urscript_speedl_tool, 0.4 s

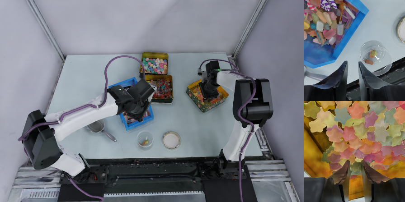R 306 828 523, 1 96 26, 98 -7 21, 17. L -52 707 359, 21 90 38, 87 1 -50, 15. Camera 859, 0 85 53, 100 -1 0

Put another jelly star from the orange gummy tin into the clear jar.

speedl(in_tool([0.030, 0.006, -0.060, -0.03, 0.18, 0.00]), a=5) # right
rq_move(255) # right
speedl(in_tool([0.061, -0.093, 0.031, 0.04, 0.07, -0.08]), a=5) # left
rq_move(212) # left
